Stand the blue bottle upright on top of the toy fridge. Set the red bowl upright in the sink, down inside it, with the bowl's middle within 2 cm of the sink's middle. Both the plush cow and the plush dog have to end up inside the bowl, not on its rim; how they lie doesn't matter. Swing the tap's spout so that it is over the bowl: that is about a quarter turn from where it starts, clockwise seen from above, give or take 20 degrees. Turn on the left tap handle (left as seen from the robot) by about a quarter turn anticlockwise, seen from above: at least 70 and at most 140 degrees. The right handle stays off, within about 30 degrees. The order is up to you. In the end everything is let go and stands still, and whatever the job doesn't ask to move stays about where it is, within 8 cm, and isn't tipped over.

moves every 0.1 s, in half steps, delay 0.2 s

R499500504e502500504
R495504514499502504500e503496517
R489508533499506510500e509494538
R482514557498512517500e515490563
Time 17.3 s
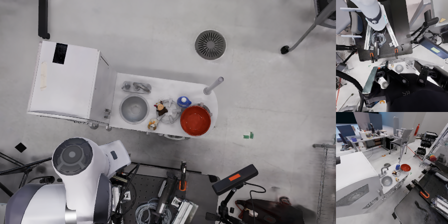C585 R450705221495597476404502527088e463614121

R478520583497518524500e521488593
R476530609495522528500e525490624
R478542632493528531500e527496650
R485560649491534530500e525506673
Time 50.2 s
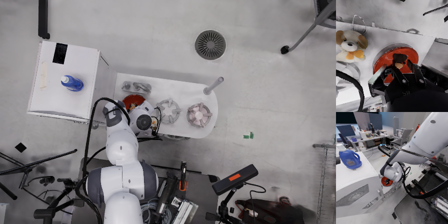C585 R446867286472594521404472496047e462712215

R560414447481518485500
R567436437469526477507
R568452429462532473507
R572462431456534471510
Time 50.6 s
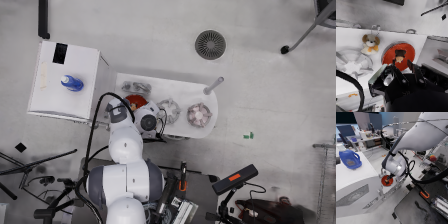C585 R455855283475595519404474504047e464698217

R577468432455538469500
R580482437456536471508
R580496446459532473500
R558514455472520483500
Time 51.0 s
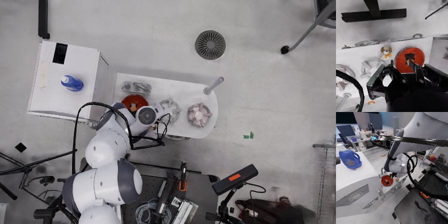C585 R466850275490599502404489526058e450692215

R538530465484508491500
R518532478493500496500
R505524488
R500516500
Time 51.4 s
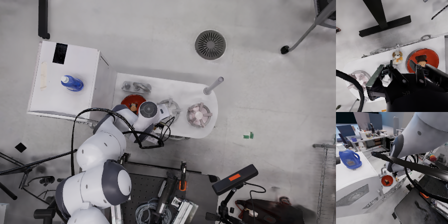C585 R474850268497599489407501538062e445692214

R496508507
R496506510
R496508510
R496508507
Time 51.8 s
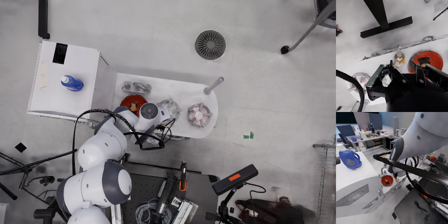C585 R475852266498599488407502537062e445694214

R497508503
R497508500
R499504499
hold
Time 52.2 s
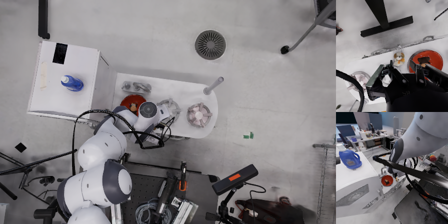C585 R475852267498599488407503536062e445695214

hold
hold
hold
hold
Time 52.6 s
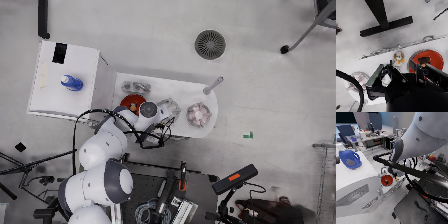C585 R475853267498599488407502536062e445695214

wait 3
R502510504
R502524507501500499500
R502546507
R503566503
R504578498
R506582497
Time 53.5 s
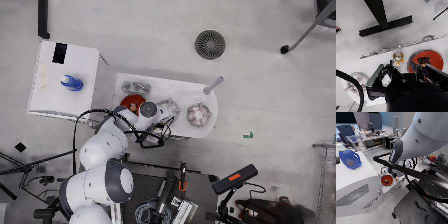C585 R474855268497599488407502536062e446697214

R505570494
R505554494503502497500
R506536500503502497491
R506520505503502497491
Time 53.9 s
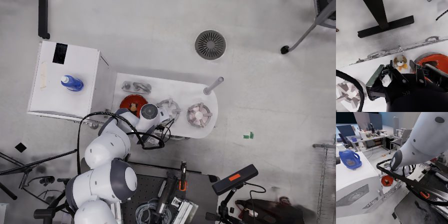C585 R474864265497599487407502536062e447705214

R505512510504502498483e513510501
R505508510504502498491e514506502
R505508507503502497460
R506508505503502497460
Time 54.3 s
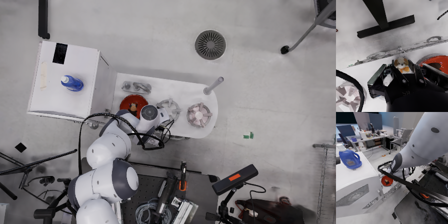C585 R474867265497599487407502537047e448707214

R504506504503500497460
R501506501501500499467
R498488490501500501467
R495466482502500504467
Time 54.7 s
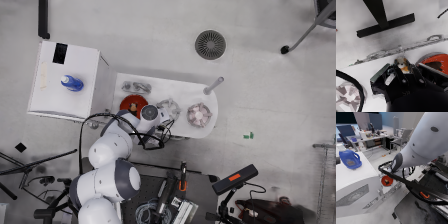C585 R475867266498599488407502537033e449707214

R491430495509500511490e529412516
R486394506516500518490e545376517
R458402548522500523490
R434422583525500523490
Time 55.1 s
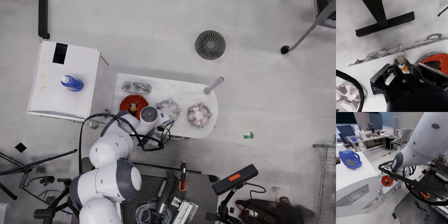C585 R474866267497600491408501538033e450705215

R410448600525498523490
R399474603523498519490
R407500589520496516490
R422516575519496512490
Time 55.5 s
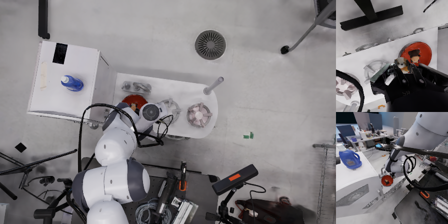C585 R466855280486599504409486539033e456697216

R447544554514498508490
R465564538510498504490
R477580525506498503490
R482586516
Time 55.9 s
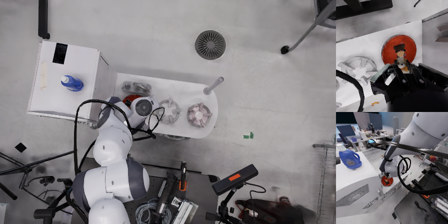C585 R454855291480597512410477537033e455702216

R485578502
R485564489497498500490
R487542491
R487522496
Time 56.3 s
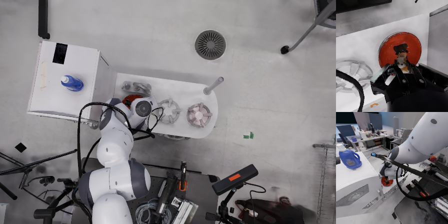C585 R452866292480597514410476537033e455713214

R489510500
R490506496497494500490
R491506495497494500490
R494506492497496500490
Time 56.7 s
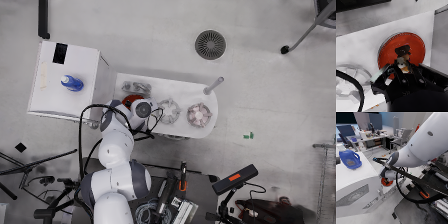C585 R452869292479597514410476537033e455718213

R495504493
R495504493
R497504494
R500502494
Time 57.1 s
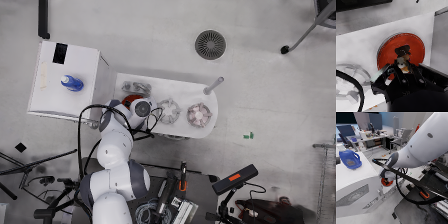C585 R451869292480597513410476536033e455718213

R500502494
R498502496
R498502496
R498502496
R498502496
R498502496499498501516
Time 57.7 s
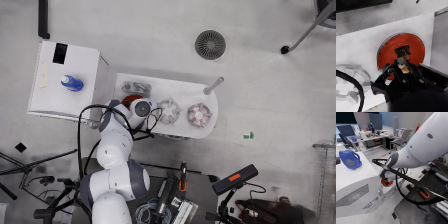C585 R451869292479597513410476536033e454718213

R498502496499498501516
R500500497500498500516
R501500499500498500510
R502480489499498499500
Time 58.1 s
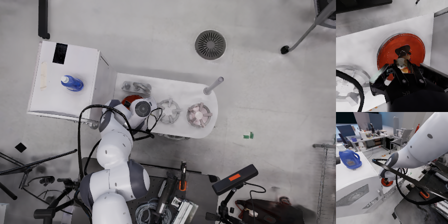C585 R451870291479597512410476536044e454718213

R503462476496498499500
R510428474
R516396474497500500500
R508384494499510507500
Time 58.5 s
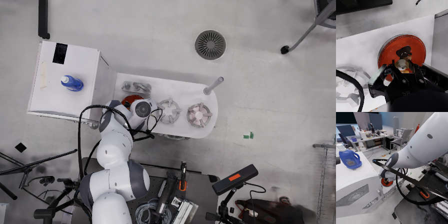C585 R451870290479597511410476536049e454717213

R502382513502518515500
R491400524501532528500
R486420527499542537500
R483436530497548544500
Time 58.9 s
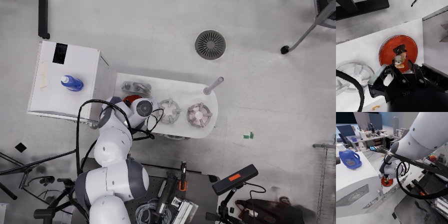C585 R452859291476596512413473542049e455707215

R482446538496552548500
R478448548507546545490
R475450559520540537490
R473452565531528526481
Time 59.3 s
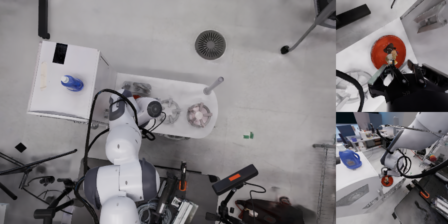C585 R449852296460590519433458561048e464702217

R477458563536522514489
R483468560538518506480
R487476556538516500489
R489486556537514496481
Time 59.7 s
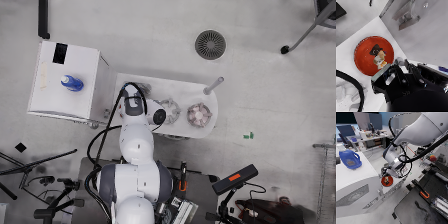C585 R443846303450579536451440563027e473702217

R492492555535514494490
R488500560531512493485
R483508563528512493493
R473518562520508494494
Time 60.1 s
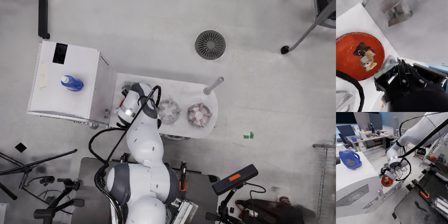C585 R439844310452569554456428554007e478707216

R463526564513506495500e423576486
R461532554507502495500e412574484
R461532545503500494500
R467534532
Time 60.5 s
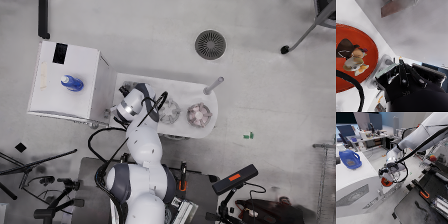C585 R435846317454564562458423548000e475715214

R481534523
R499532513500500497500
R513530507
R517516499499500499500
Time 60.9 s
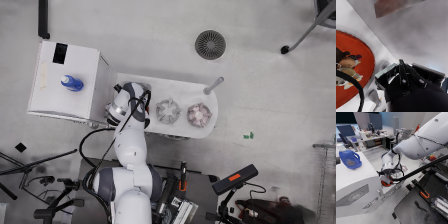C585 R429851320454564562457423547000e465723212

R515504495
R518496492
R522492488
R530492482e515458516
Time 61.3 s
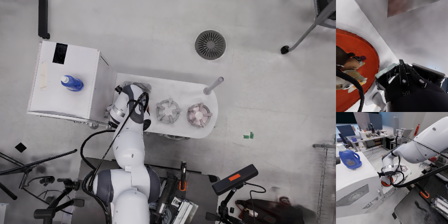C585 R429855319454564561457423547000e463727210

R537492480e518452519
R542490481
R540486483
R536484487
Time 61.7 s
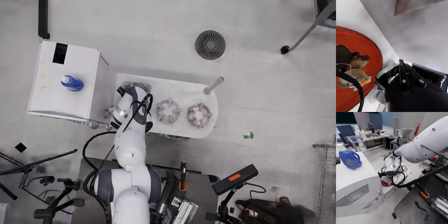C585 R432856317454563563458423547000e464726211

R536482490
R537484493
R535484494
R527486495e505466513
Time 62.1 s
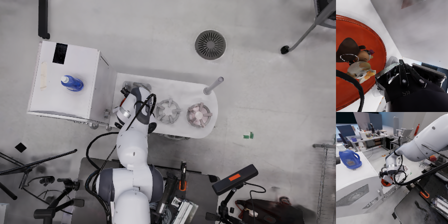C585 R437857316455564562458423547000e466725211

R517486494e502466513
R510486493
R504484493
R502484491
